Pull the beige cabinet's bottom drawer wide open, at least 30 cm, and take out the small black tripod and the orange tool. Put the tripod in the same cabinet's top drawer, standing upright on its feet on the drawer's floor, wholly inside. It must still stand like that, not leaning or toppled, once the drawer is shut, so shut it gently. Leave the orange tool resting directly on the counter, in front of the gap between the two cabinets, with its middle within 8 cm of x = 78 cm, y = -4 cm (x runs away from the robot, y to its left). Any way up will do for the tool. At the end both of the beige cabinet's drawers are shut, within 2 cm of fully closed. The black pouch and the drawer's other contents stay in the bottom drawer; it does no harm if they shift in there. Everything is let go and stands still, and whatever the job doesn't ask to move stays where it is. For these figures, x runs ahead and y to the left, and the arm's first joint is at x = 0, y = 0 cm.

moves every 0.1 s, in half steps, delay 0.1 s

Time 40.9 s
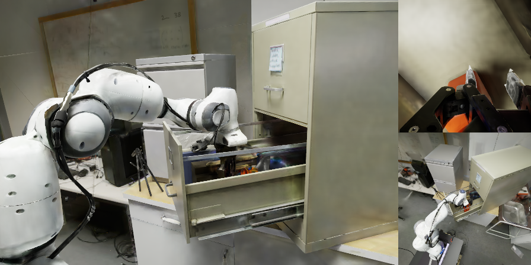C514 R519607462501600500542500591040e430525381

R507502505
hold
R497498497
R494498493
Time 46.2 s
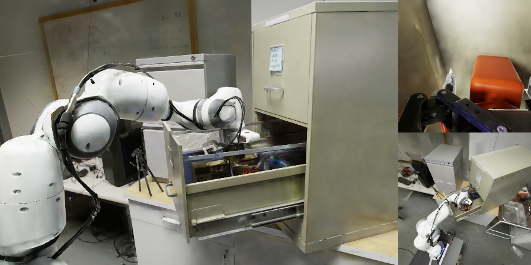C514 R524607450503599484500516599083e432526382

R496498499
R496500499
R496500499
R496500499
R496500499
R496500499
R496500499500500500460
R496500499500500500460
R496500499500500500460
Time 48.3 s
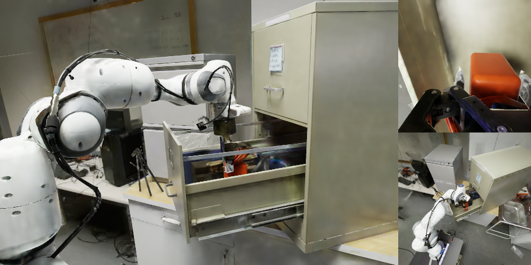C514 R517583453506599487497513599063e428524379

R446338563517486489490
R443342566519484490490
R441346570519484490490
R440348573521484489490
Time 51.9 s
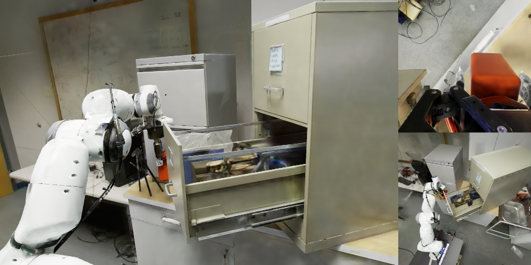C514 R451608529507599489487512598063e424544418

R546606575501518503490
R533592564503516503490
R524582556506512502490
R513546545508510501490
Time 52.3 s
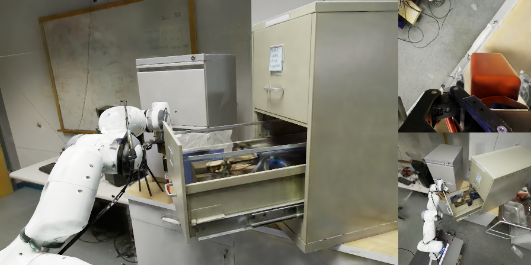C514 R458627535505599485493516598063e428556428

R507512537508508501490
R504486529508508501490
R503474527508508501490
R502476522508508501490
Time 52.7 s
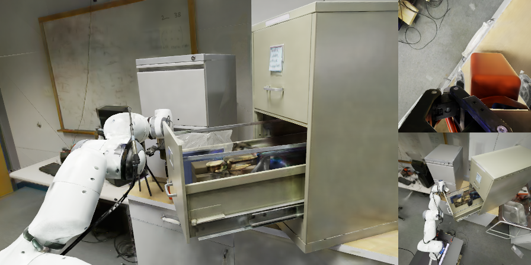C514 R459634537505599485494515599063e429561430

R501480520506508500490
R498486516504506501490
R498494512
R498500506
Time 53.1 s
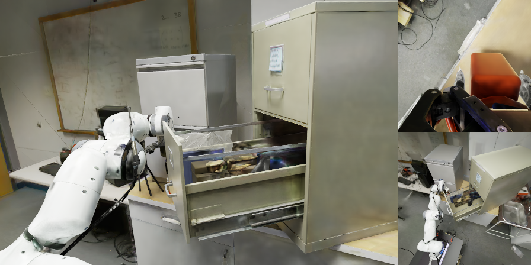C514 R459631539504599488496512599063e429561430

hold
hold
hold
R499496497
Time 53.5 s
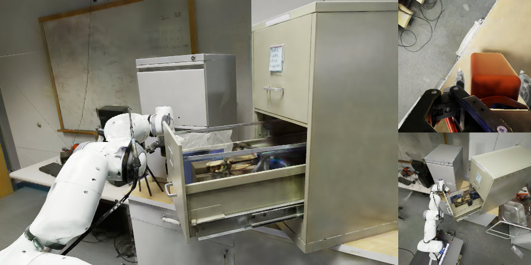C514 R459631540504599488497512599063e429563431

R499496497
R501496498
hold
hold
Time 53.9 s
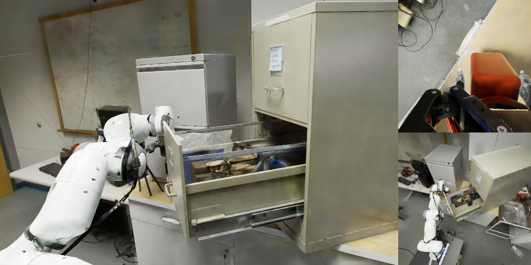C514 R459631540504599487497513599063e429563431

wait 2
R499518502510500497490
R502536507517500494490
R501542503517500494490
R499538487510500495490
R499528476
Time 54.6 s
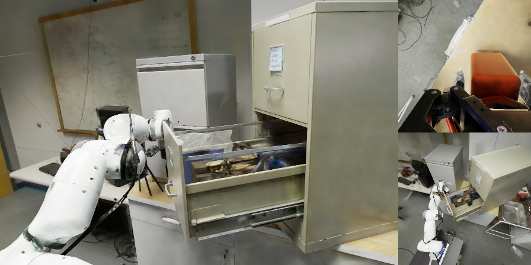C514 R459636544506600494497506600063e429561430

R499520476
R499510480
R500504483
R499504485
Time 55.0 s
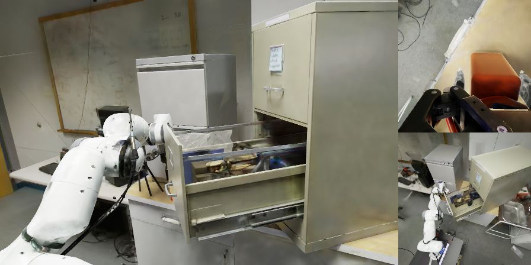C514 R459639543506600495498505600063e429559429

R499502485
R499504485
R499504485
R499504485
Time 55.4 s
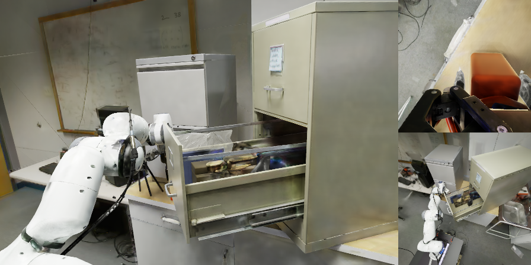C514 R459639543507600496498504600063e429558428

R498506484
R495510485
R495512490
R497510497
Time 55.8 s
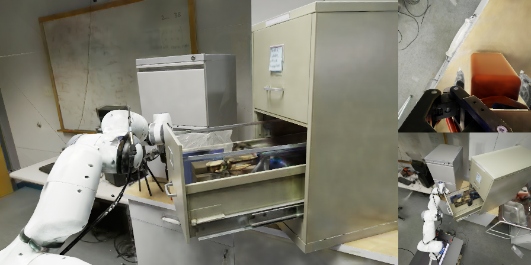C514 R459638541507600496498504600063e428555427

R499506502
R503502503
R503502503
R503502503
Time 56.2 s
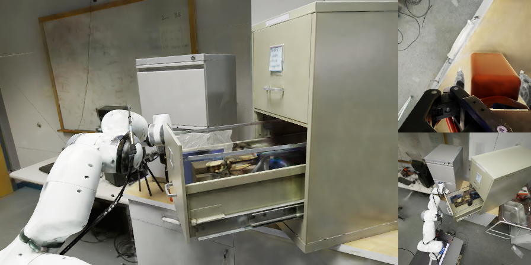C514 R459639540507600496497504600063e428555426

R503502503
R503502503
R501502503
R501502503
R500502504
R500502504
R500502504
R500502504500500500520
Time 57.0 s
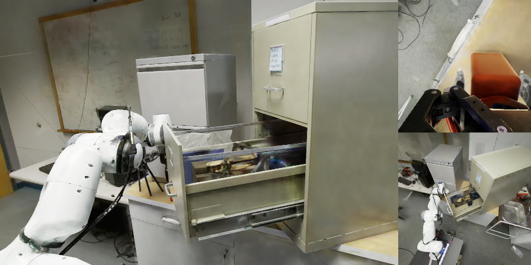C514 R459639540507600496497504600063e429555426

R500502504500500500520
R500504504500500500520
R499508502499500502514
R488488498497500501506
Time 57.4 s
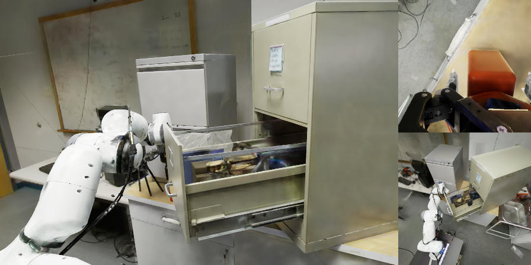C514 R459637541508600497497503600080e428555426

R478464496
R466430493
R459402491
R456382468496498494500
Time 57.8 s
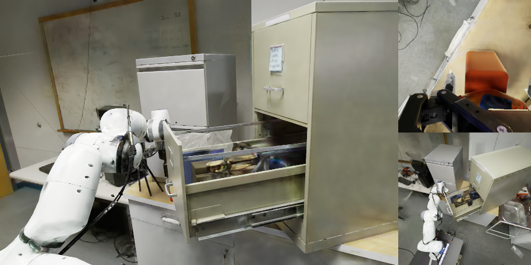C514 R457632542507600497497503600083e428554426

R458372448497494490500
R462374421498492484500
R466382397496490481500
R471394375495490479500
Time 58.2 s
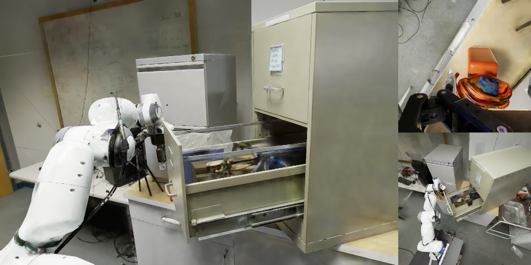C514 R452612539512599499494501600083e424546420

R474402360496490477500
R480410351497490475500
R482414345499488476500
R485420344500488477500
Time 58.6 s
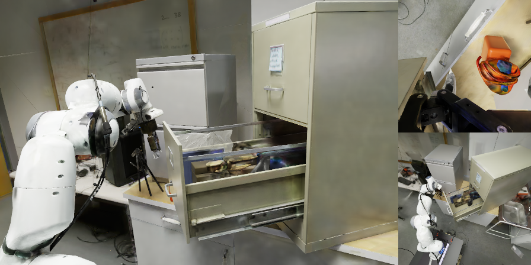C514 R449594526524597501489502599083e418533405

R487424343502488477500
R493428343504488478500
R499432345506486479500
R507436348506486479500
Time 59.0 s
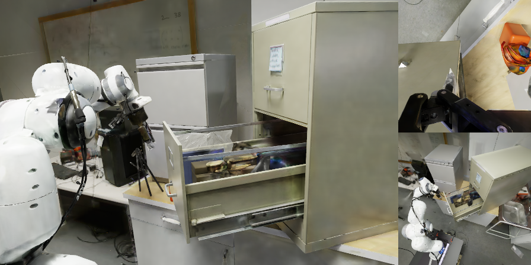C514 R448578507536593504485502599083e413524385

R512436350505484481500
R524444364505484482500
R534450376504484484500
R556472410502486490500
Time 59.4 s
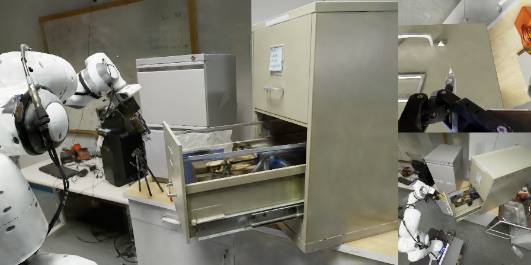C514 R450564489546588509482500598083e409520365

R574490441500488494500
R575510473498490499500
R567522492497492501500
R551526500497492501500
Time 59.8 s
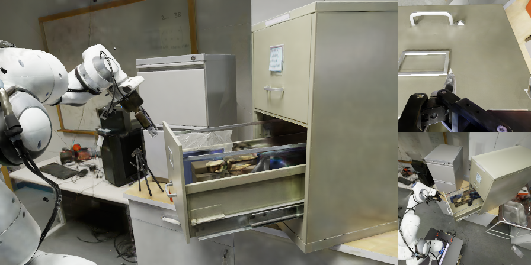C514 R459558480550586511480499598083e408520355

R541524505496492500500
R536522507496492500500
R538520508496492499500
R548518510498492499500
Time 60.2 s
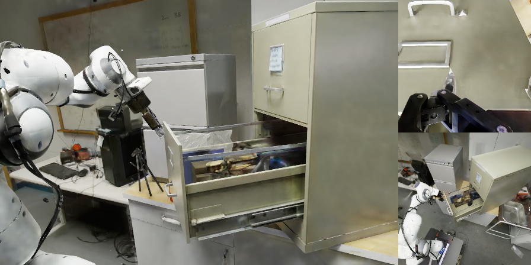C514 R464559481550586511479499598083e408520356

R558516511499494497500
R585516519500494496500
R612516526501496492500
R647516535502498488500
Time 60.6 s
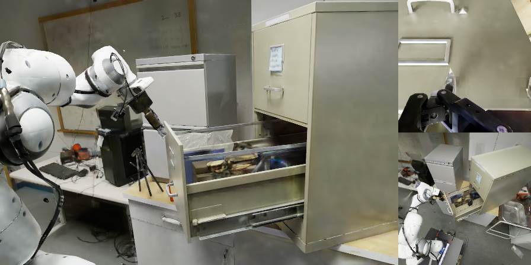C514 R466560481550586512477499597083e409520357

R675514541501498485500
R692514546502500484500
R701514547500500483500
R702514547500500483500
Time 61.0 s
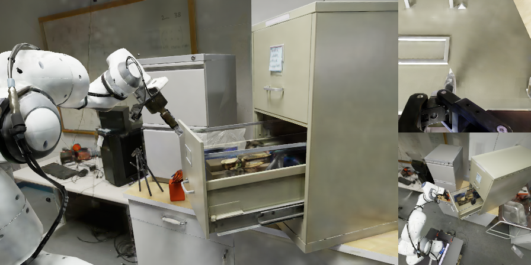C514 R482560485555582515476498597083e411520361

R699514546500500483500
R695514544500500483500
R691512545500500483500
R691512545498500482500
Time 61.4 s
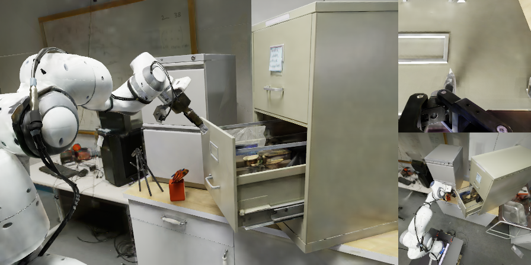C514 R505560491561578516477498597083e416521370

R691512545498500482500
R691512545498500482500
R692512546499500480500
R681512541498498482500
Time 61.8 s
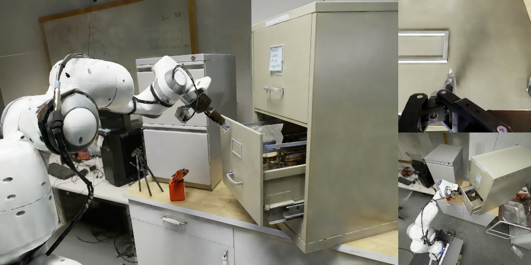C514 R525560496566573517477498597083e423523381

R671512540500498483500
R657512537499498485500
R645514534499500487500
R628514530498500489500
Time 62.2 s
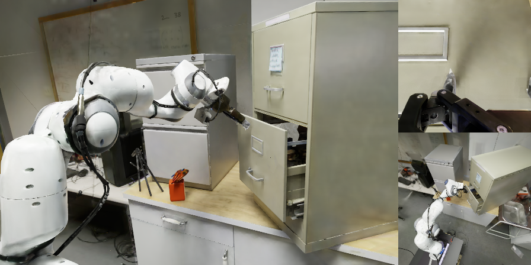C514 R545560501571568518477498597083e430528391

R616514527498498493500
R608514524498498495500
R602514524
R583516519
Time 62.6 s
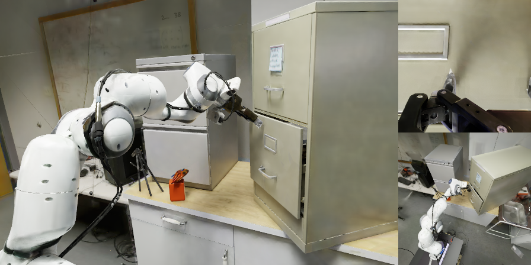C514 R557559503574565517478499597083e436533398

R563516513
R546516509
R500500500500500500500
R500500500
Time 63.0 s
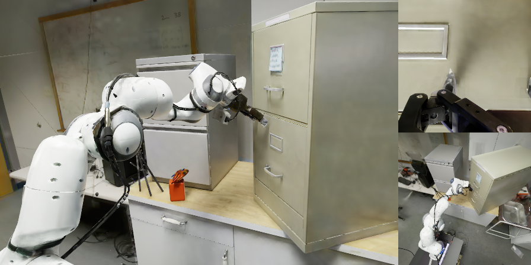C514 R561559505574565517478500597083e439536401

R491500496
R491502496
R491504496e494494493
R491504495
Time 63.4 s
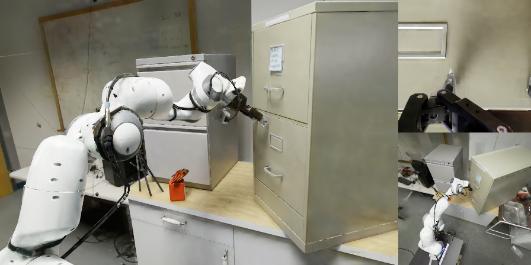C514 R561559505575564518478499597083e439536401

R494504493
R495504492
R495504490
R495504490
R495506490
R495506490
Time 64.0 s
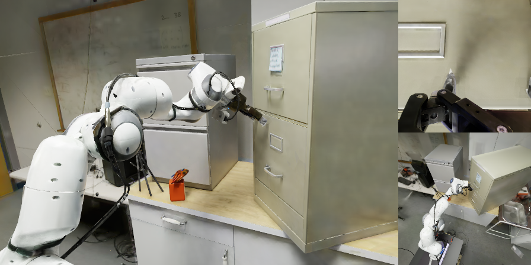C514 R560559506575564518478499597083e439536401

R497506492
R498504495
hold
hold
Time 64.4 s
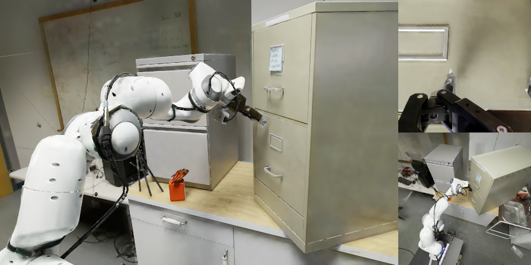C514 R560559505574565517478499597083e439535400

hold
hold
hold
R472502500
R444506496499500504500
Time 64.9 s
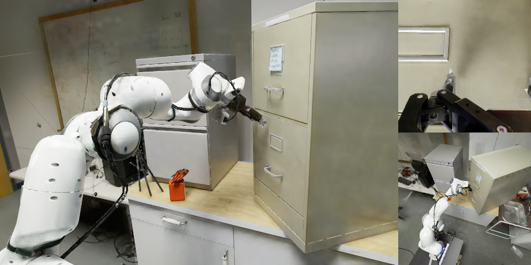C514 R560559504574565517478500598083e438535399

R406518500498502510500
R380528501498504516500
R360542507495506524500
R352552512494508528500
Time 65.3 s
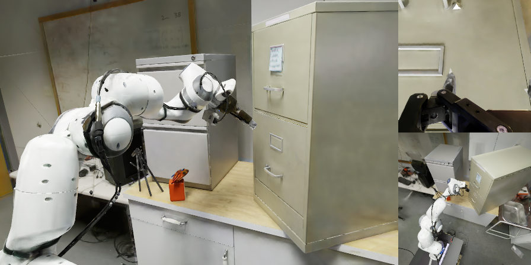C514 R548562506571568516478500598083e434532397

R352560518494510532500
R353568525495510536500
R357572531496510539500
R362574537495510541500
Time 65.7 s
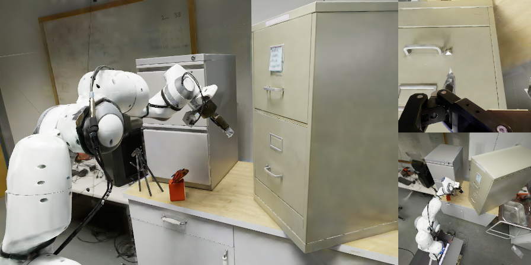C514 R526570509562578510483501598083e429530396

R364574542495510541500
R366574549495510541500
R369576557495510541500
R372574567494512538500
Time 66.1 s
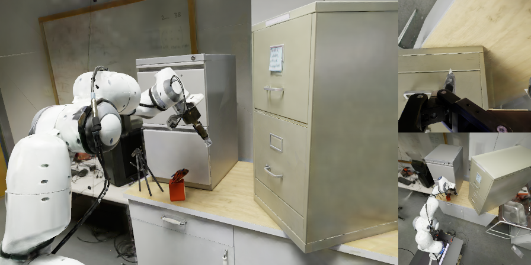C514 R504581512546588504487502599083e426530399

R374572572495512536500
R374572578495510536500
R372574582495510535500
R374572583495510535500
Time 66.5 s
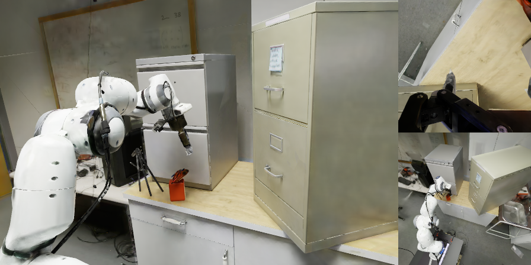C514 R484592519532595498491505599083e425534405

R375574585496510533500
R375576587497508531500
R381584587497508529500
R384592584497508529500
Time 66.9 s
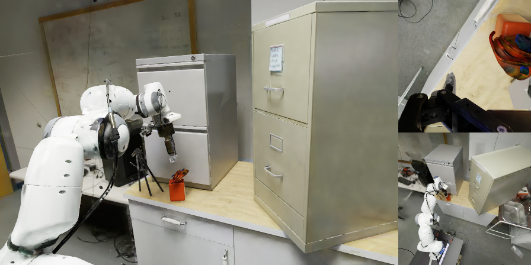C514 R465603527519598495494507600083e424540414

R412606573499508525500
R439614564498508523500
R466584549500506517500
R484548541504504512500
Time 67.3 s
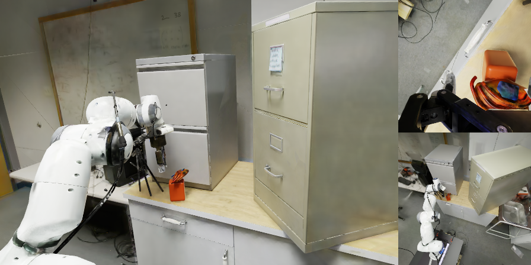C514 R452619534511599491495510599083e424547421

R491516535506504511500
R490498531507504509500
R491496529507504509500
R490500526506504511500
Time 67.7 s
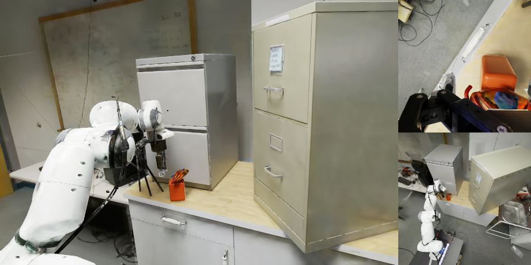C514 R451622536510599490496510599083e424550424

R493504523505502508500
R500506517502502505500
R502506511
R502502507
